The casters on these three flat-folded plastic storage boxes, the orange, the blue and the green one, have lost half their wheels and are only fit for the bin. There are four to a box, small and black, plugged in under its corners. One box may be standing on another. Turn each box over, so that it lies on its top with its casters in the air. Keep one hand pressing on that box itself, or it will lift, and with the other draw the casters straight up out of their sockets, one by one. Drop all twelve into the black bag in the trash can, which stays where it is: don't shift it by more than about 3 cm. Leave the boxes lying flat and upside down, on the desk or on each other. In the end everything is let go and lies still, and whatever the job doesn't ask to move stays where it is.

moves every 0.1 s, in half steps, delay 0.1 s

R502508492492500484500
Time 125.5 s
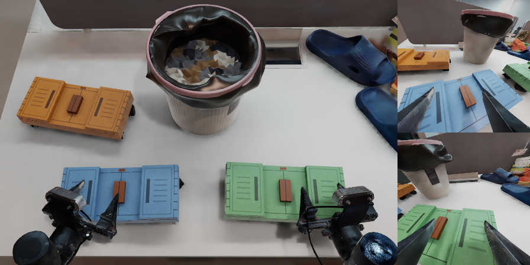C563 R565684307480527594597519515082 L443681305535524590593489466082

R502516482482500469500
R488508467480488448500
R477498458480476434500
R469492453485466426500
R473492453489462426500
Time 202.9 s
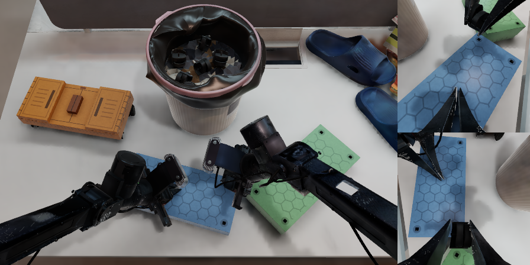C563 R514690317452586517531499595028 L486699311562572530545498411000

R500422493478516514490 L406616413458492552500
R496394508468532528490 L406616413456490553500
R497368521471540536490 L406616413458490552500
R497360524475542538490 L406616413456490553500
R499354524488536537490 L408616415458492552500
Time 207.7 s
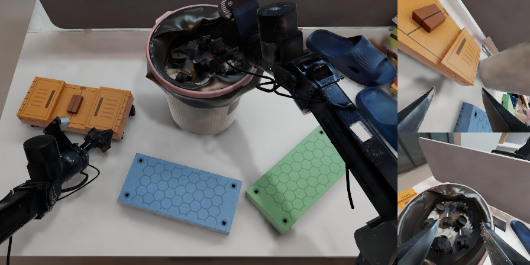C563 R514636374458550576588500548070 L434694343534556576570431520081

L496490508
L496492508
L497492507
L497492507
L496494505
L496496505
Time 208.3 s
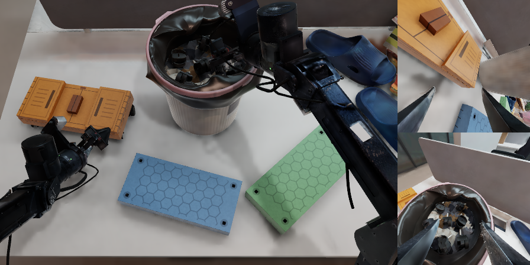C563 R514636374458550576588500548070 L434694343533555576568430521081

L497498502
hold
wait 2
L487496502500490493500
L473492503497482485500
L446486495494464473500
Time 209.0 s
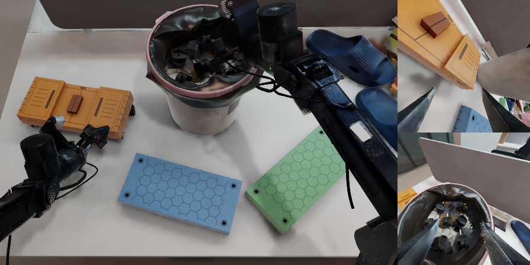C563 R514636374458550576588500548070 L432693344532554578565428523081

L429480487491452461500
L422480502495450453500
L425486521500452450500
L442514543502464456500
L455536559501474461500
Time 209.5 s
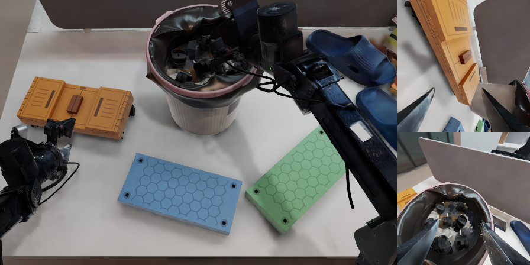C563 R514636374458550576588500548070 L415690346517549585529415543081

L477548563497484471500
L490544564496488476500
L499524556498494487500
L505510544498498494500
L508498533
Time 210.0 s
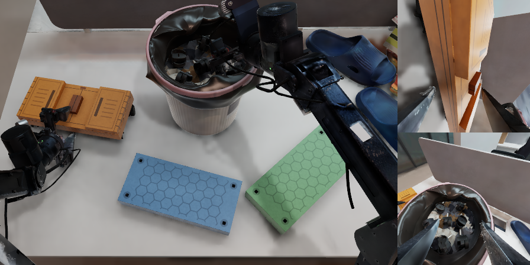C563 R514636374458550576588500548070 L411699360517548586508412548081

L509500525502500499500
L507486514506500498500
L506464513512500497500
L503456512517500496489
L504456514519502497488
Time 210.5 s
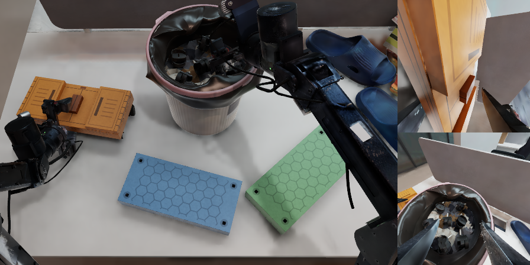C563 R514636374458550576588500548070 L412697365517545588506411544079

L505462511519502497477
L506472508516502499483
L504494502509502499473
L502510496504502499481
L504512495502502499468
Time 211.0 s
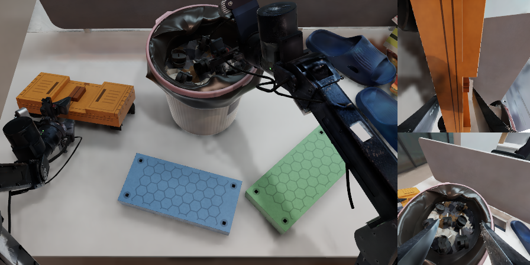C563 R514636374458550576588500548070 L412693366517537591505407536043

L504504495503502498477
L504494499504502499470
L503490501504502499470
L503490501503502501470
L503490501
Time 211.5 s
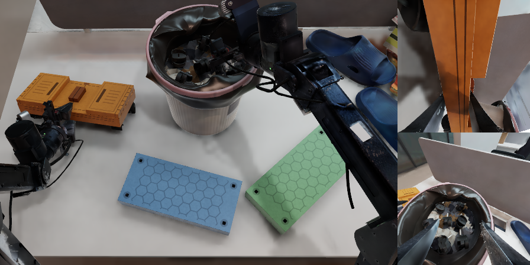C563 R514636374458550576588500548070 L412695365517537591505407537030

L503492501
L503492501
L504492499
L504492499
L503492501
L501492502
L501492502
L501494502
L501494502
L501494502
L501494502
L501494502
L501494502
L499494503
L499494503
L499494503
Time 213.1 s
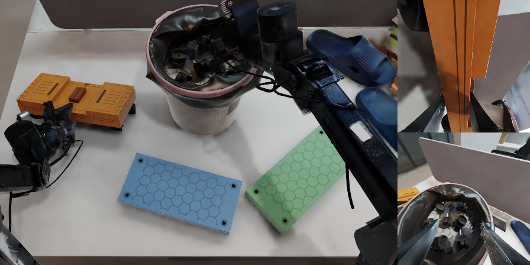C563 R514636374458550576588500548070 L412695365518537591505407537030

L499496503
L499496503
hold
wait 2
L501480504504500502490
L502462506507502503490
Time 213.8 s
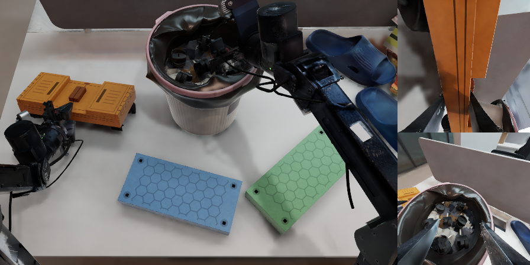C563 R514636374458550576588500548070 L412694365518536592505407536030

L510442493507508514490
L517438479502512525490
L537436454502522547490
L549438436503530563490
L554442426505532576490
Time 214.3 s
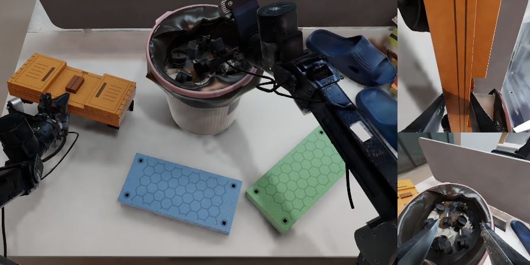C563 R514636374458550576588500548070 L417677361520533592527407527030

L551448421506530582490
L548452417509528585490
L547452416509526585490
L549456415511526586490
L551460414514526587490
